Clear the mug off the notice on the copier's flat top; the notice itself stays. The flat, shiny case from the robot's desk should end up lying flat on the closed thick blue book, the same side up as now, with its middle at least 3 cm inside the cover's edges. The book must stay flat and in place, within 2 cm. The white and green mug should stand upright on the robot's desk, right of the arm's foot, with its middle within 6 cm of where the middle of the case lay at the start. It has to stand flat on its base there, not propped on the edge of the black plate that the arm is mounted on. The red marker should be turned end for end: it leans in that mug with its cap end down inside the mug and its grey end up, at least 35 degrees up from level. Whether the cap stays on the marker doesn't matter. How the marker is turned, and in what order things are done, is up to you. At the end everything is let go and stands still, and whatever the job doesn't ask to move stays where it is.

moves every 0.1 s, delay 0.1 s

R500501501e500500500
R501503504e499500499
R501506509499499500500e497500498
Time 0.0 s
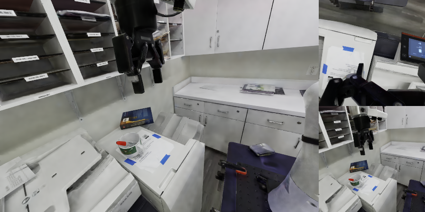C527 R493526318503599490459492409088e603460286

R502510517e494499497
R503514525499497501500e491499496
R503519532498496501500e488499495
R504523536497495501500e484498494
R506527540497495501500e481498494
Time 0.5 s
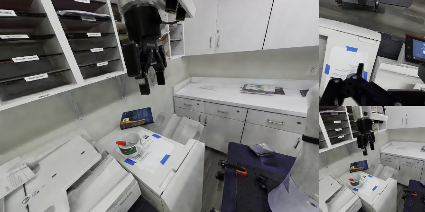C527 R495530325504599489461491408088e602460285

R509530543496495502500e479498495
R512533547496494502500e478498496
R517535550495494503500e477498497
R522537552495494504500e476498499
R527539554495494505500e475498502
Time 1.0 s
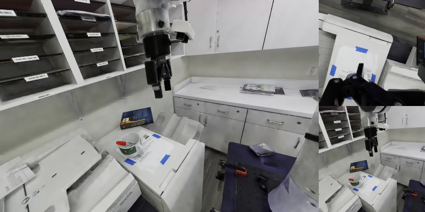C527 R501541343504599485467487406088e595460284

R533541555495493505500e475499504
R538543555495493506500e475499507
R544545554495493507500e476499510
R550546552496494508500e477499513
R555547549496494509500e479500516
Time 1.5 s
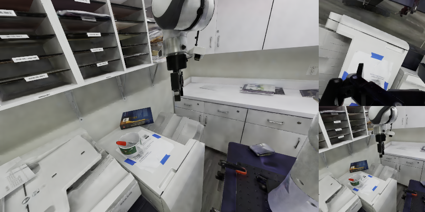C527 R519559366499598478476478405088e587459287

R560547545497494510500e482500518
R565546540498494511500e485500521
R568546535499494511500e488500522
R571546529500495512500e491501524
R573545523501495512500e494501525
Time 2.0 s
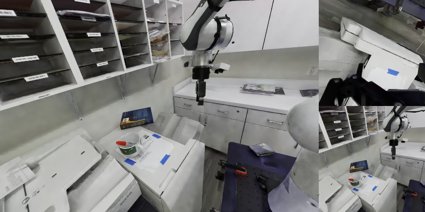C527 R543574380490596474484473405088e582459293

R574545516502496512500e498501526
R574543510503496512500e501502526
R572542504504496512500e505502525
R570540498505496512500e508502524
R568539493507497511500e512502523
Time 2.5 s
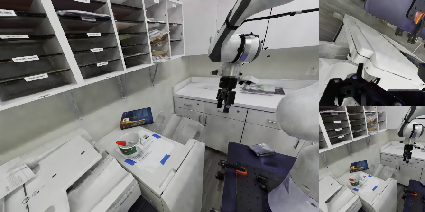C527 R573590384478594475492473404088e582459302

R564537488508497511500e514502520
R560535483508497510500e517502518
R556532480509497509500e518502516
R551530478509498508500e519502514
R546528476509498507500e520502511
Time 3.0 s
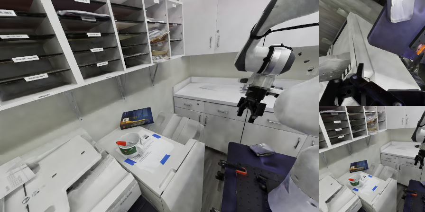C527 R598603378467593482498480402088e588460308

R541526475509498506500e520502509
R536524475510498506500e520502507
R532522476510499505500e519502505
R527519477509499504500e518502504
R523517479508499503500e516502503
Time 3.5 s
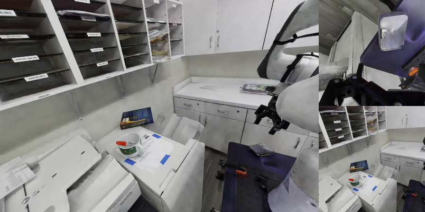C527 R615613366460591491501491400088e595461310

R519515481508499503500e515502502
R516513484507499502500e513502501
R513511487506499502500e512502501
R510509490505500501500e509501501
R507506494504500501500e507501501
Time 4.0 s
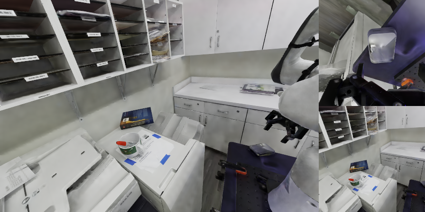C527 R621616360458591496502497400088e599461310

R504504498503500500500e504501501
R502503500
R501503502
R501503502
R501502501
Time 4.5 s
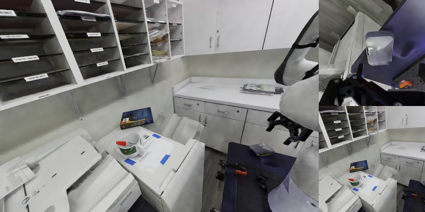C527 R622617359458591497503498400088e600461310

R501502500
hold
hold
hold
hold
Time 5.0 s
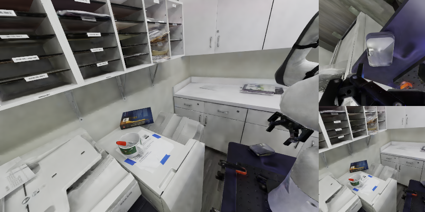C527 R622618359458591499502500400088e601462311

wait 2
R496509503500498500500
R492519504500497500500
R486530505500495501500
R483535505500495501500
R485532504499495501500
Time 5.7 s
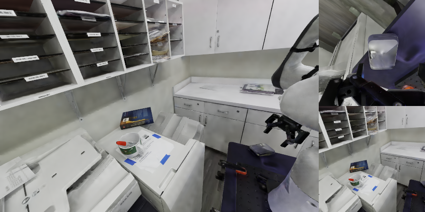C527 R620623360458591499505501400088e606463313

R486529503499496501500
R489524502499497501500
R491520502e532514506
R494517502e529513504
R495514502
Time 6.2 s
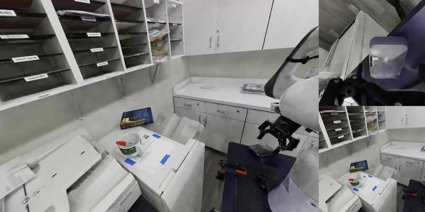C527 R615631360458591497509501400088e617467317

R496512501
R496511501
R496510501
R496510501e521510499
R498508500e519509497
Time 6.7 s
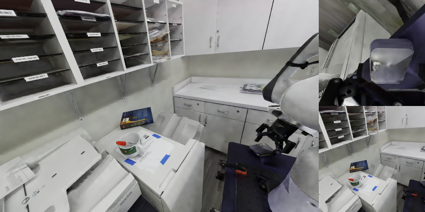C527 R614635360457590497509501400088e623471318

R499506500
R499504500
R499502500
hold
R500500500498500499460
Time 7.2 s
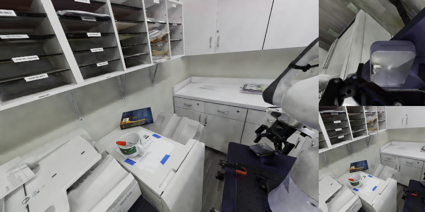C527 R613637360457590497509501400088e627472317

R501500500499500500460
R501500500499500500460
R501500500499500500460
R500500500500500500460
R500500500500500500460
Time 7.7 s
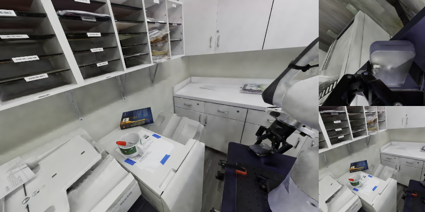C527 R613637360458591496509500400064e627472317

R500500500500500500460
R500500500500500500460
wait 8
R500489500
R500477500
R494459503
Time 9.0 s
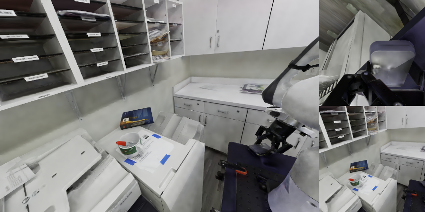C527 R613637361458591497509501400064e625471317

R489445503499500500490
R481448505
R476457505497499497490
R470470506497499496490
R466478508498500496490
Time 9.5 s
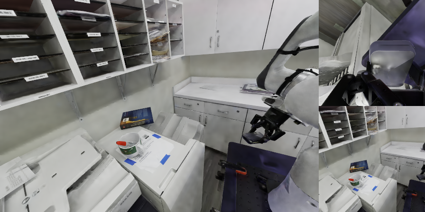C527 R604621369455589499505501400064e605463314

R463483510498501497490
R462485512498502498490
R461486513498504498490
R461487516499505498490
R460487518499505499490
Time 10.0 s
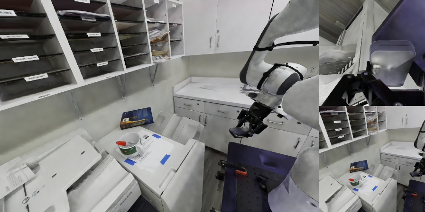C527 R591617375456590499502501400064e590461314

R459487519499505499490
R458487520499506499490
R458487520500507499490
R458488520500507499490
R459490520500508498490
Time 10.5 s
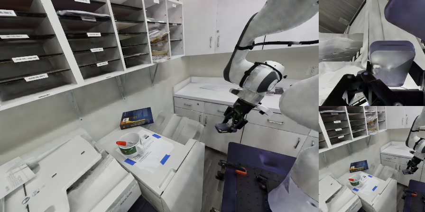C527 R574613382456590501496499400064e581461312

R459492520500508498490
R459493521501509498490
R458494521501510498490
R457495521501510499490
R455495521501510500490
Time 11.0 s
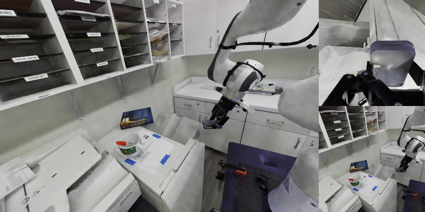C527 R557610389459591505485499401064e579462313

R454496521501510501490
R453496521501510502490
R451496521501510503490
R451497520500510504490
R452499519500510503490
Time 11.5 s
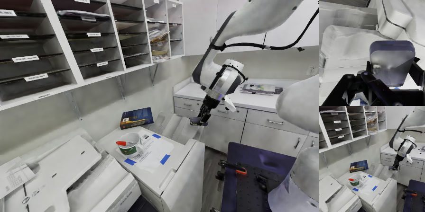C527 R540608397460591511473500404064e588463320

R454499519500510502490
R454499519500510501490
R455498520500509500490
R455498521500509500490
R455497522501509500490
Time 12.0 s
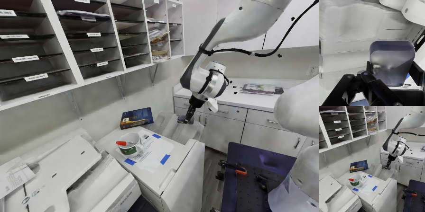C527 R525608402460591515463499407064e588467328

R455497522501509500490
R455497523501509500490
R454496523501509499490
R454496524502509500490
R453495524502509500490
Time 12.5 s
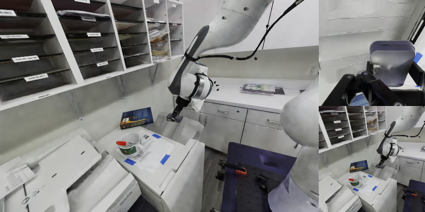C527 R508607409463591519452498412064e578470333

R453495524502509500490
R453496525501509500490
R452496525501509500490
R451496524501509500490
R451496524500508500490
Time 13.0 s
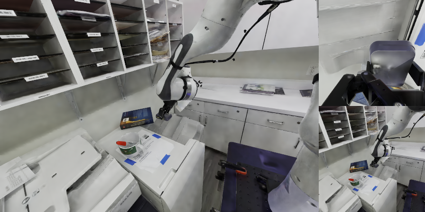C527 R492605416465591524442500419064e566474334

R451496524500508500490
R452496526500507499490
R453497528500507499490
R453498529500506499490
R453498531499506499490
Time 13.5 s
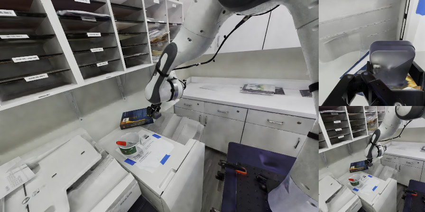C527 R475605423468590528433500425064e553480335

R453499533500505499490
R453499535500505499490
R454500536500504499490
R454501537500503499490
R455502539
